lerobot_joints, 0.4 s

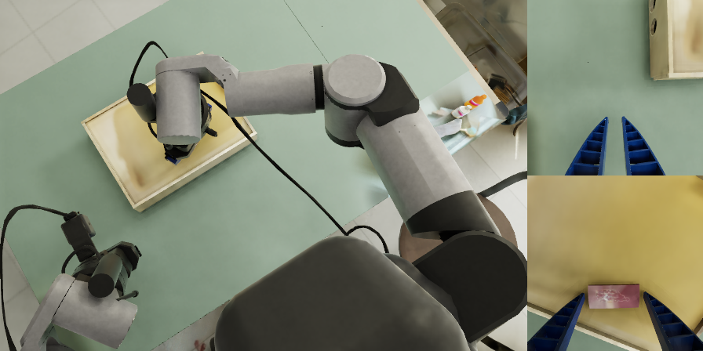R joints -81 -29 69 -71 -73 77 -58, 447 -24 78, 12 7 -99, 46 -89 0, 76. L joints -21 60 -30 -137 39 91 31, 325 229 90, 37 0 -93, 0 -100 0, 17. Camera 153 -23 983, 16 -10 -98, -54 -84 0
{"right_j1.pos": -80.9, "right_j2.pos": -28.7, "right_j3.pos": 69.3, "right_j4.pos": -70.7, "right_j5.pos": -73.5, "right_j6.pos": 77.4, "right_j7.pos": -57.6, "right_grip.pos": 74, "left_j1.pos": -20.6, "left_j2.pos": 60.3, "left_j3.pos": -30.1, "left_j4.pos": -137.2, "left_j5.pos": 39.1, "left_j6.pos": 91.4, "left_j7.pos": 31.3, "left_grip.pos": 17}

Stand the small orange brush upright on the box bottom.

{"right_j1.pos": -81.7, "right_j2.pos": -29.3, "right_j3.pos": 68.6, "right_j4.pos": -71.8, "right_j5.pos": -74.1, "right_j6.pos": 78.7, "right_j7.pos": -57.1, "right_grip.pos": 76, "left_j1.pos": -20.6, "left_j2.pos": 60.3, "left_j3.pos": -30.1, "left_j4.pos": -137.2, "left_j5.pos": 39.1, "left_j6.pos": 91.4, "left_j7.pos": 31.3, "left_grip.pos": 17}
